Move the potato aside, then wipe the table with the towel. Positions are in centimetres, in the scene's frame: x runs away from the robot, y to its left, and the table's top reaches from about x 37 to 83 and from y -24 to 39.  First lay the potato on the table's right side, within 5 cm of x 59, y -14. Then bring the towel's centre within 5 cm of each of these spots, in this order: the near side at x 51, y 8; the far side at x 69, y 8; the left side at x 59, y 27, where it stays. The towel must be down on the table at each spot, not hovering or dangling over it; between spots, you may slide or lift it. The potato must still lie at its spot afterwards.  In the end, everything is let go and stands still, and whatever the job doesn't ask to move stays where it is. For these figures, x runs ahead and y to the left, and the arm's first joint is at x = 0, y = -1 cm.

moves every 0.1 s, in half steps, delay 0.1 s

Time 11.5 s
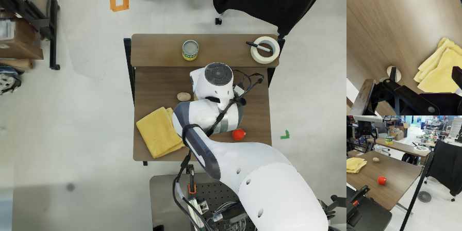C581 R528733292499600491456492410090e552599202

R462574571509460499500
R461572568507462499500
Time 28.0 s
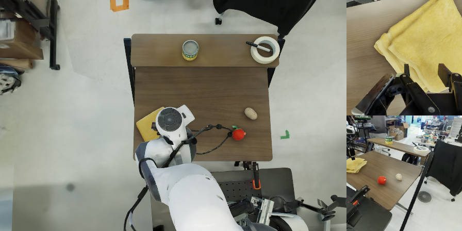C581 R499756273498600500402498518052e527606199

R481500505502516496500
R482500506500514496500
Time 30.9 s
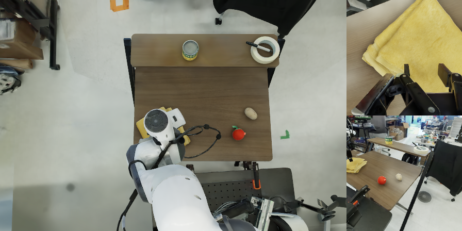C581 R493762272502600499404502529052e520611199

R490524509502502505500
R490524509504502506500
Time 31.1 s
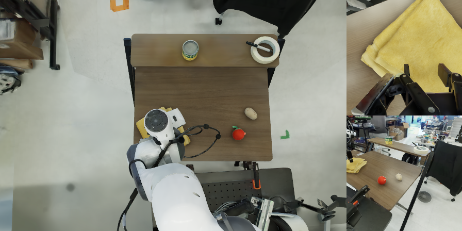C581 R493763272502600498404503529052e520613200

R490518509504502506500
R491514507504502506500
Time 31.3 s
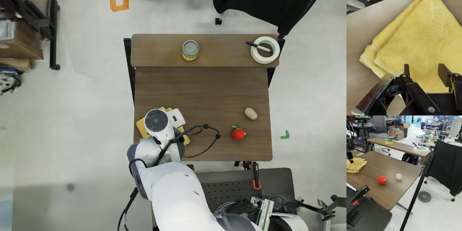C581 R493765272502600499404503529052e520614200

R489510506502502505500
R489508506502502505460
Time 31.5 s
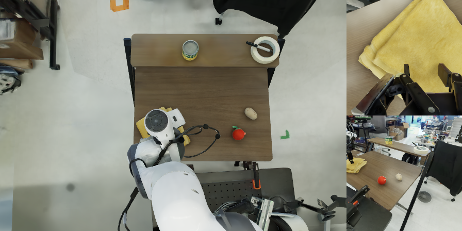C581 R493766273502600499404503529052e519614201

R489506506502502505460
R490504504502502505460
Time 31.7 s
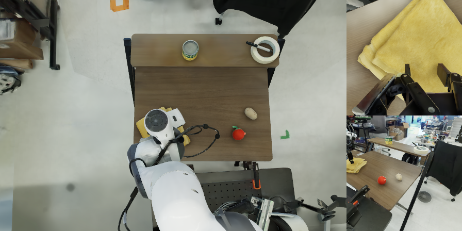C581 R493766273502600499404503529045e519615201

R492504503502502505460
R492504503502502505470
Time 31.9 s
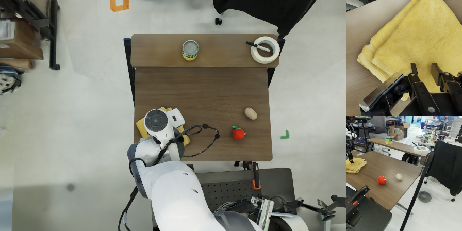C581 R493766273502600499404502529026e519615201

R492504503502502505480
R495504502502502505489
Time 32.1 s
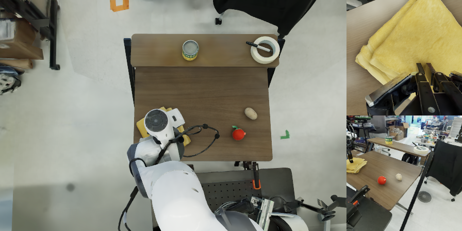C581 R492766273501600499404502529010e520615201

R497502501501502503492
R498500499502500501492
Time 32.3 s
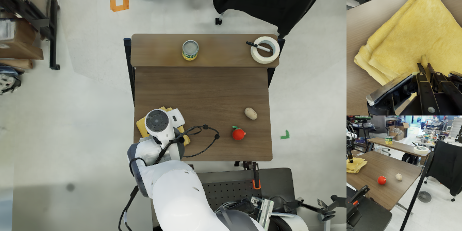C581 R492766273500600500405500530009e520615202

R501500498500500500492
hold
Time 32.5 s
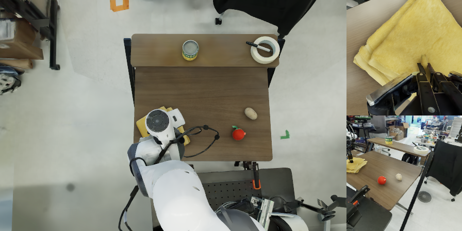C581 R492766274500600500405500531009e520615202

hold
hold
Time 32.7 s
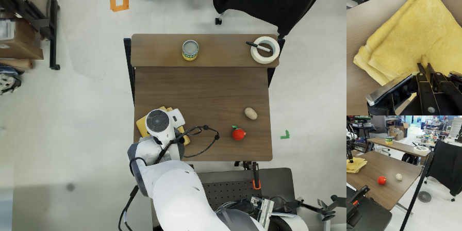C581 R492766274500600500405500531009e520615202

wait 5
R517498496
R534496497500504500492
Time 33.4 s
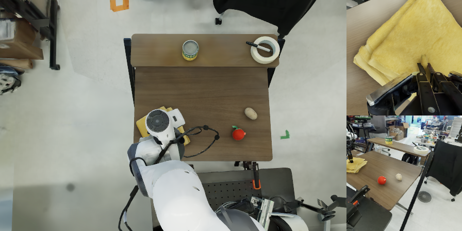C581 R492767274500600500405500531009e520615202

R562494495500510500492
R588490497500514500492
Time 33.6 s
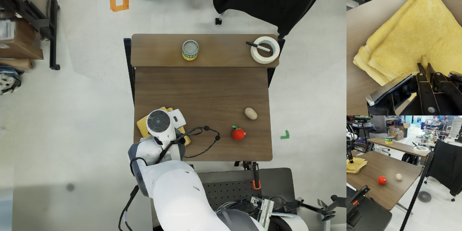C581 R493767273500600500405500532009e520615202

R578486495500510500492
R587484495500512500492
